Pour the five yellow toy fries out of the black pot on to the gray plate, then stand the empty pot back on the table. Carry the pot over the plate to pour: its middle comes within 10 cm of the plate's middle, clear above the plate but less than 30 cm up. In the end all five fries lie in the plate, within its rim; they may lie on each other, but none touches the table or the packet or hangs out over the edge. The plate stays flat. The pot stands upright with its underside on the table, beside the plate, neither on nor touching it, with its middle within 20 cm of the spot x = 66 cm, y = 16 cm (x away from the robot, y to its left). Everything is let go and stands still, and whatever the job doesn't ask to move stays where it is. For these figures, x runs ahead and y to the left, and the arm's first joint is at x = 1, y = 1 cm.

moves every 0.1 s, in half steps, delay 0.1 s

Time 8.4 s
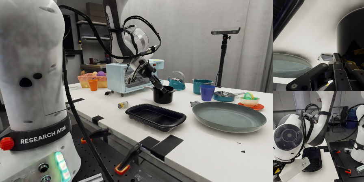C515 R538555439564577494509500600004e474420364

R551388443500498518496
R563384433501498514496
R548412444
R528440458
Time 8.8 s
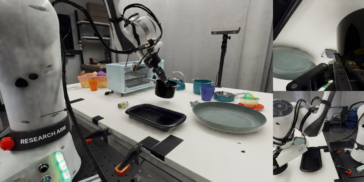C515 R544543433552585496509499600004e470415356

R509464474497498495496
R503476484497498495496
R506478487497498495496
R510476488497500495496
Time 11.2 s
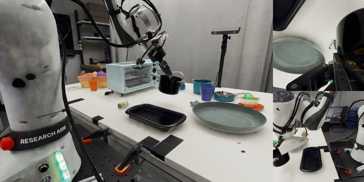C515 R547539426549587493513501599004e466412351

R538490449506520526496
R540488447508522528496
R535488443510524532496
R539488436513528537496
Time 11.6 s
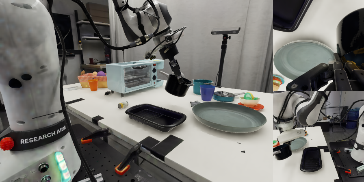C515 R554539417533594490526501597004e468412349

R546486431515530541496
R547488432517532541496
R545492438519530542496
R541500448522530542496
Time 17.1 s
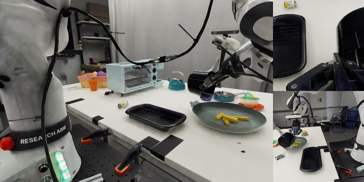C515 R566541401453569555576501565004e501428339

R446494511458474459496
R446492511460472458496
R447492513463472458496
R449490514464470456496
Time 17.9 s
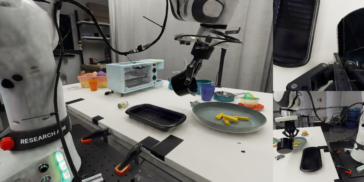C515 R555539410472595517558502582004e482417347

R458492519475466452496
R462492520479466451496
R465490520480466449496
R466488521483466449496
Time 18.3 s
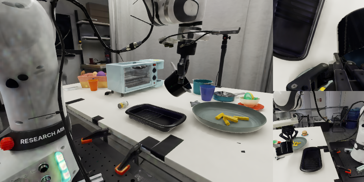C515 R549539416494600500543502590004e473414349

R468490520483468449496
R469492521486466449496
R472496521487468447496
R472500521490468447496
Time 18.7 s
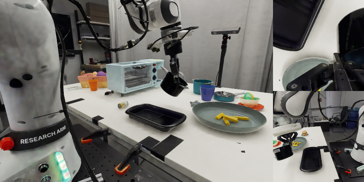C515 R547538419519598491531503595004e468413350

R474510518492468448496
R474516518493468449496
R480528514494470448496
R483538514496472449496
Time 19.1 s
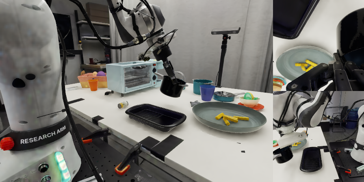C515 R547540421546588488521502598004e466412351

R483552514498476462496
R480558514499478473496
R482556511499482483496
R485546511498484487496
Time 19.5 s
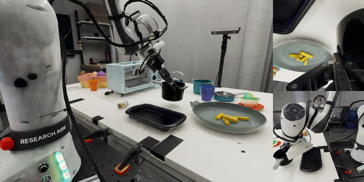C515 R547547421563578491514500599004e469414353

R485538511498488493496
R484530513498488496496
R486526514498488499496
R486524514497488500496
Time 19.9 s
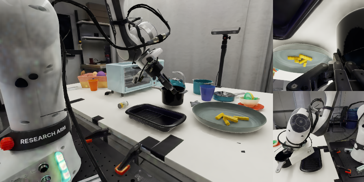C515 R547552421565575492513500599004e472416356

R486524514497490500496
R484526515497490500496
R484522515499490502496
R484516515499488502496
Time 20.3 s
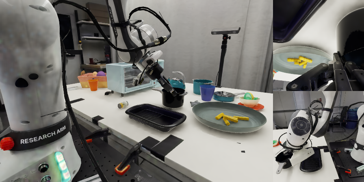C515 R547554421565575491513500599004e473417357

R484510515499488502496
R483508514499488502496
R483506514499488502496
R483506514499488502496
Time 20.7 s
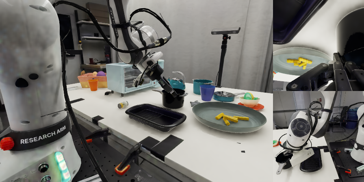C515 R547555421565575492512500599004e474417358

R482506511499490502496
R485506508500494503496
R487506502
R490506499
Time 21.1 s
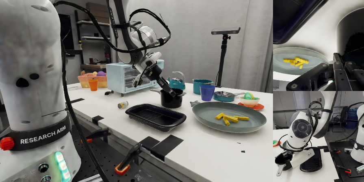C515 R546555423566575494509501600004e474417358

R491506498
R493506496
R493506496
R493506496
R494506495
R494506495
R494506495
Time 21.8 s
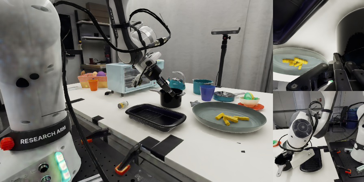C515 R546555423566575494508500600004e474417358

R495506493
R497506495
R497506495
R497506495499500502527
R497506495499500502527
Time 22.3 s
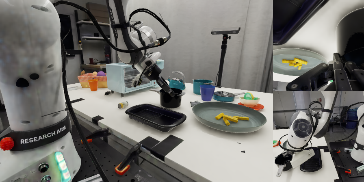C515 R545555423565575495508500600005e473417358

R500504494499500502525
R511492499500502497515
R519484506501502496506
R518482507
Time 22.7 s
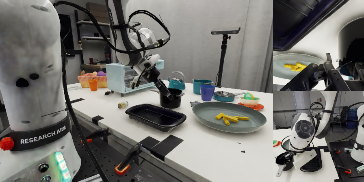C515 R543558421564577494508501600031e474417358

R515484510
R512486508
R507490504
R503494500
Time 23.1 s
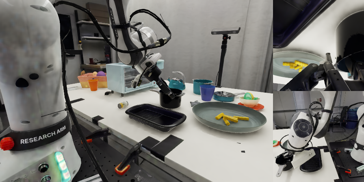C515 R545556423564576495508500600031e474417358

R500496497
R500498497
R495472496497500500523
R494448495499500502523
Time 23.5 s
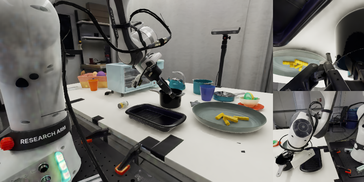C515 R545556422565576494509500600033e473416357

R480416483500498513540
R466392471500498521540
R456394460503496524535
R451402453503494521525
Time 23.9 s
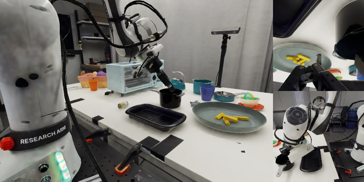C515 R544544422558581493511501599072e466413351

R458438459504494514515
R468470470502496510506
R480494480503496505500
R488506490502496504500
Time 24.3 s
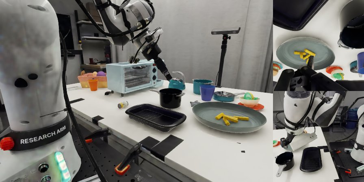C515 R540535417555583494510501600088e456409344

R491508495
R494506498
R498504499
hold
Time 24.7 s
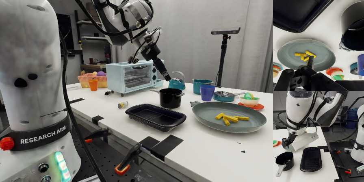C515 R539536416554584495508501600088e455409343

hold
hold
hold
hold
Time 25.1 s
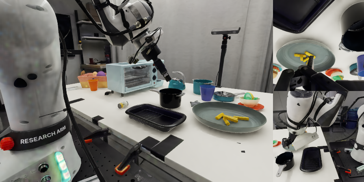C515 R539536416553584495508500600088e455409343

hold
hold
hold
hold
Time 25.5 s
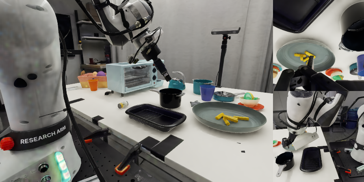C515 R539536416554584495508500600088e455409343

hold
hold
hold
hold
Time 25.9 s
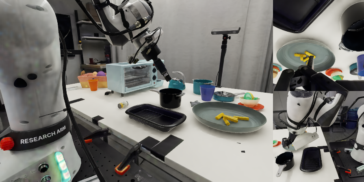C515 R539536416554584495508500600088e455409343

hold
hold
hold
hold
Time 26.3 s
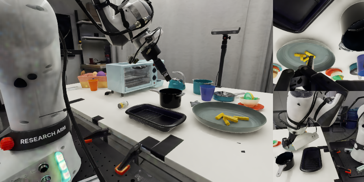C515 R539536416554584495508500600088e455409343

done
